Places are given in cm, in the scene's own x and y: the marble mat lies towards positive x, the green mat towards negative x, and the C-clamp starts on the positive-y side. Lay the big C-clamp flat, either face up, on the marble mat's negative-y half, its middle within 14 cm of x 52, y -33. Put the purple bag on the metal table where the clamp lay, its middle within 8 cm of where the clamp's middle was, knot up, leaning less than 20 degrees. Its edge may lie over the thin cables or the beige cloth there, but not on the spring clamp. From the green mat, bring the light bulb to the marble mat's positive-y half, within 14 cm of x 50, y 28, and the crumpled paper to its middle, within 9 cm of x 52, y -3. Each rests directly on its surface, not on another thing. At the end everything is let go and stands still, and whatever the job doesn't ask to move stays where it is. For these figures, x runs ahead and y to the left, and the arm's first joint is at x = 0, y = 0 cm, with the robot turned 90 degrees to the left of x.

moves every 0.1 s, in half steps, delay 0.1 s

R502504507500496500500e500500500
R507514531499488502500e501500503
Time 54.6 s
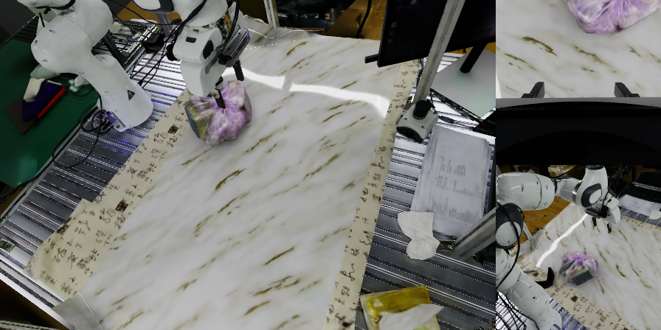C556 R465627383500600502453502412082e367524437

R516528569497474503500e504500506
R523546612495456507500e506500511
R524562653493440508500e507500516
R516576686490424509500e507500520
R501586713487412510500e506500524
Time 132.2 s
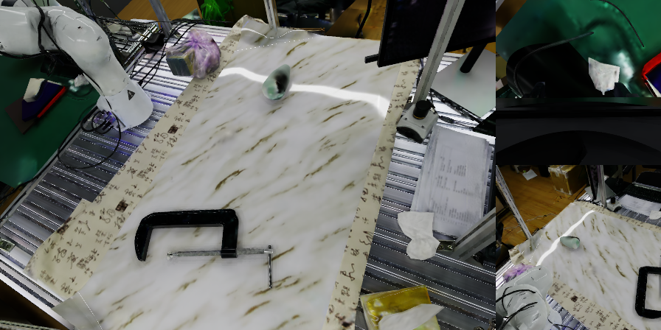C556 R278673517507600502592493537080e296562409

R421540516494494515500
R426534514496494516500
R428532513498494516500
R434522511499492514500
R438518510499492513500
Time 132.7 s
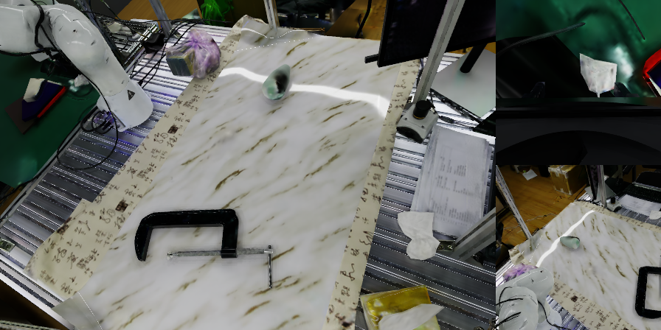C556 R274682519506600500593495536080e291564416

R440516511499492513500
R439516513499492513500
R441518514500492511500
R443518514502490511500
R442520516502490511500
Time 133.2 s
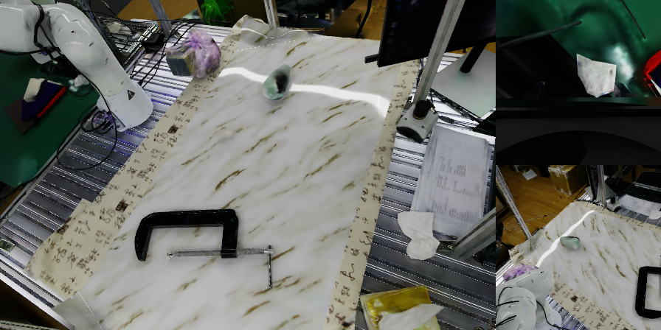C556 R273685519505600499593495536080e289565418

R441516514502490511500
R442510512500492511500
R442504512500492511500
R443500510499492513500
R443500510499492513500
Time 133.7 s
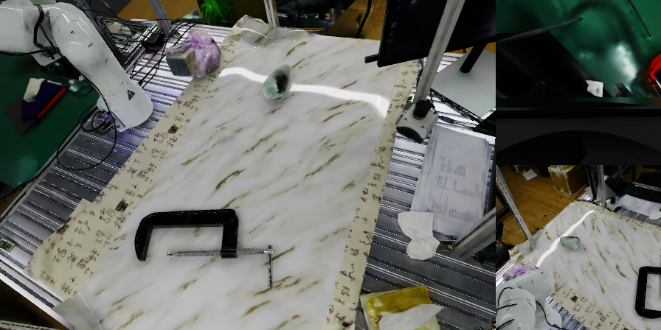C556 R273687520506600500593495536080e288567419

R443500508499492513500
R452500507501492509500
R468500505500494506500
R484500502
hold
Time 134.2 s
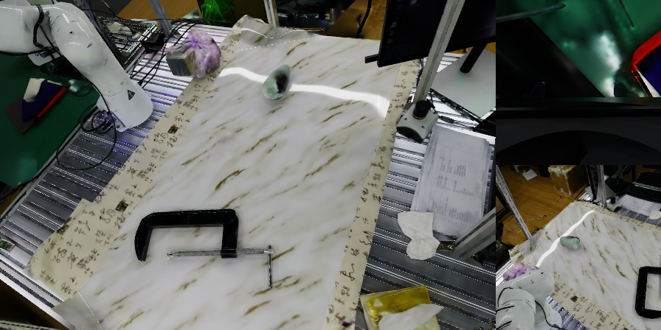C556 R266687521500600500592500540080e287568420

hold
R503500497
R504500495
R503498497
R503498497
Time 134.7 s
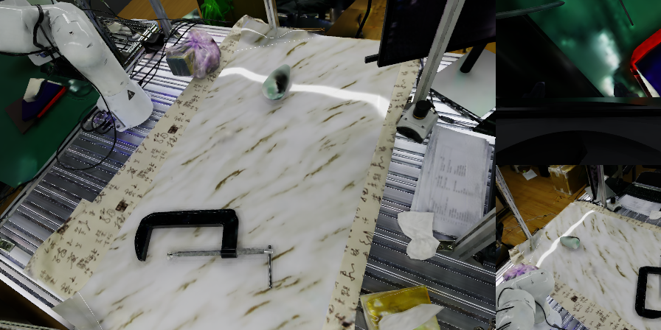C556 R266688521500600500592500540080e287568420

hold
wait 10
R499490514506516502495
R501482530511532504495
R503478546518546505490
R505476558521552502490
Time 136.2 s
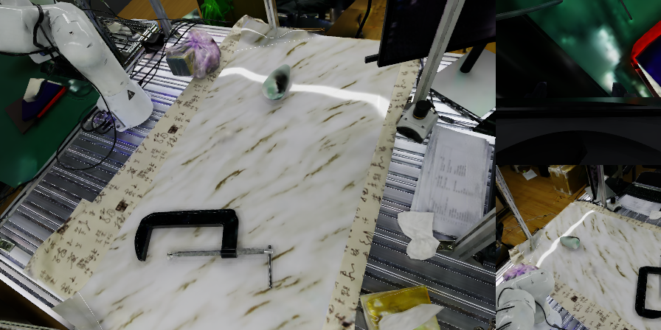C556 R266686523498600501595501533075e287568420

R510482564523554500490
R513488567526556499490
R516494569527556497490
R519496572526556495494
R521500573526556493500
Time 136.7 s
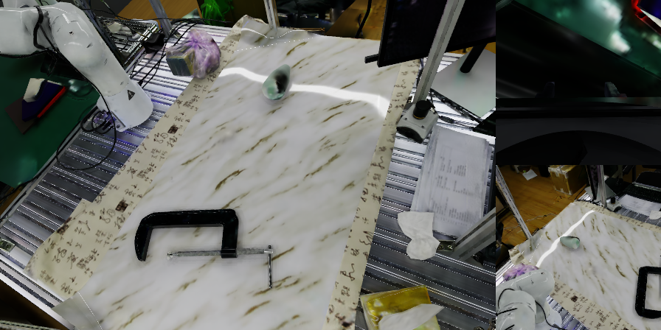C556 R269682532498599512600502501057e286571420

R520502576526556493500
R521504579527556491500
R523506580526554489500
R523506580526554489500
R522506575523550485500
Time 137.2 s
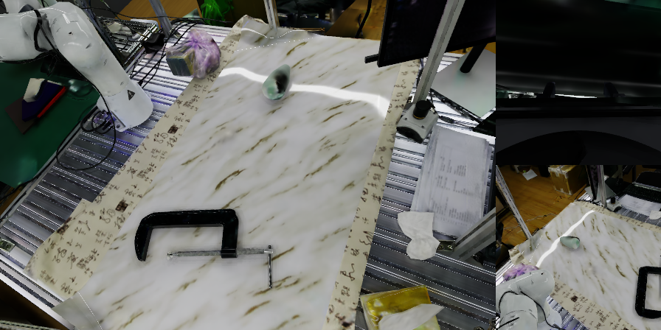C556 R273682542506597523594502467056e282579420

R520504564518540486500e478554524
R518506554516532487500e482546525
R515508544511526487500
R513508537511522489500
R511512532508516490500
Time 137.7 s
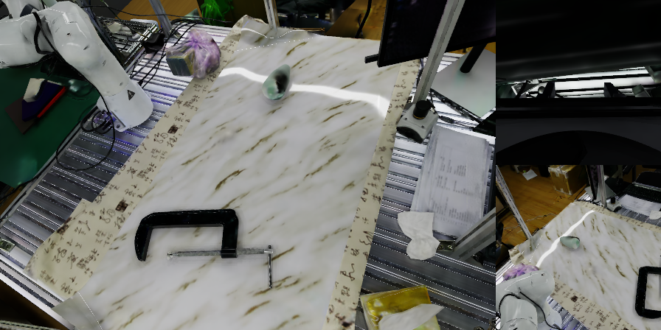C556 R276682550516594529585502448056e279587423

R511516528505510491500
R511520526503508493500
R511522526503506493500
R508520523503506493500
R505516519502504494500
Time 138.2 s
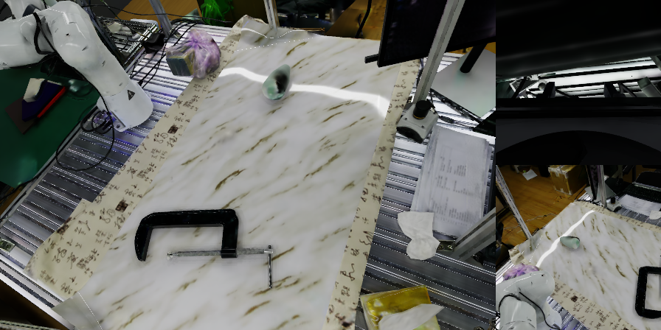C556 R278683553519594530583501444056e278589425

R502512516502504494500
R501510513504504495500
R499508513504504495500
R499508513504504495500
R499508513504502495500
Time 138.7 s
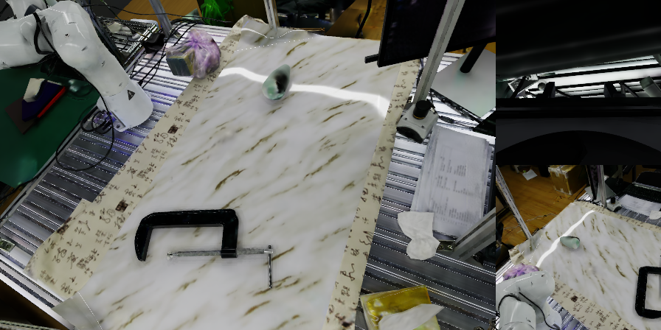C556 R278684554519594529583501444056e278590426

R502504511504502495500
R503502510
R500498504
hold
R499496497
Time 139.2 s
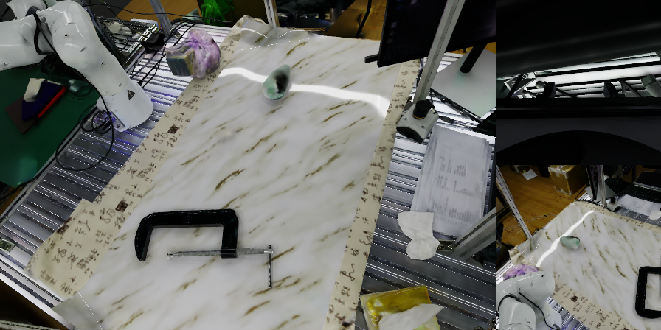C556 R279686556522593531582500443056e277592427

R499498497
R500498496
R500498496
R500498496
R500498496
R500498496
R500498496
R500498496
R500498496
R500498496
R500498496
R500498496
R500498496
R501498496
R501498496
R503498497
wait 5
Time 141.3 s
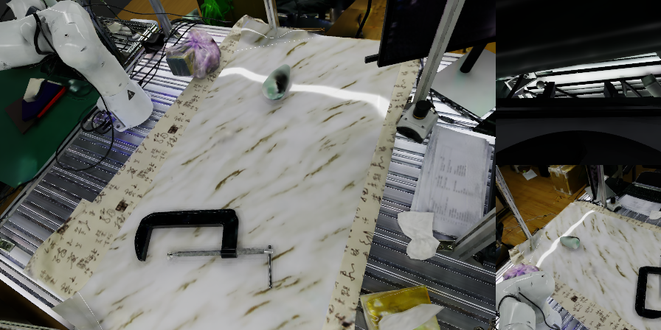C556 R279685555522593531582500443056e278591427

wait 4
R499506502
R499512502
R499516502
R499522502
R499528502
R500528504
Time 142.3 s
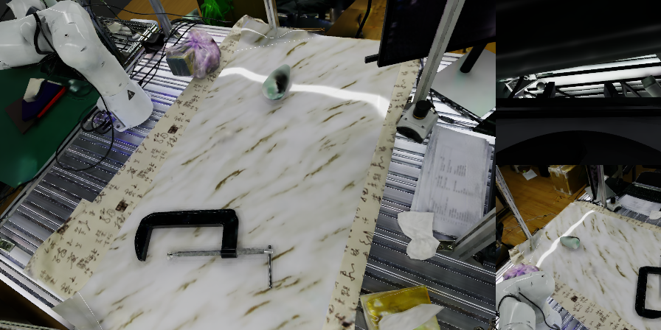C556 R279686555522593531582500443056e278591426

R500530506
R501530509
R500530511
R499532513
R499534514
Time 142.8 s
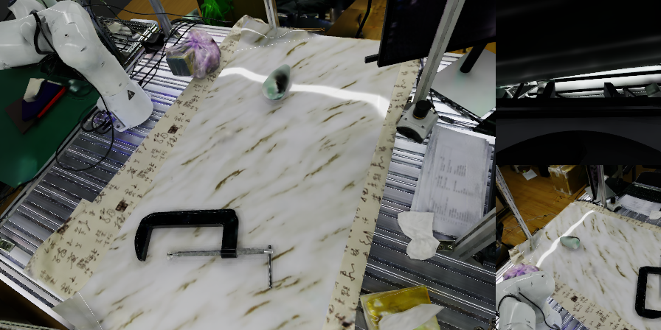C556 R279689554522593531583499444056e278591426

R499534514
R498536516
R495538518
R495536519
R495538519
